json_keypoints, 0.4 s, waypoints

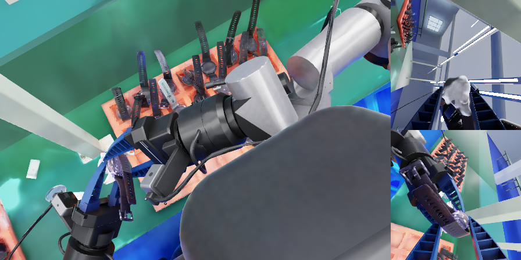R 263 106 310, 22 83 -51, 74 20 65, 43. L 266 121 288, 62 -72 32, 12 49 86, 43. Camera 129 26 897, 19 -12 -97, -52 -86 0
{"right": {"points": [235.9, 5.7, 371.2, 239.4, 99.4, 289.8, 286.1, 111.8, 330.9]}, "left": {"points": [191.0, 206.5, 249.8, 269.5, 135.9, 314.9, 261.8, 105.2, 260.5]}}

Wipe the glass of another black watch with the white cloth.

{"right": {"points": [236.3, 7.0, 373.7, 255.8, 105.5, 307.2, 270.5, 109.3, 320.2]}, "left": {"points": [194.7, 218.0, 269.2, 270.8, 136.6, 314.9, 268.3, 127.0, 297.6]}}
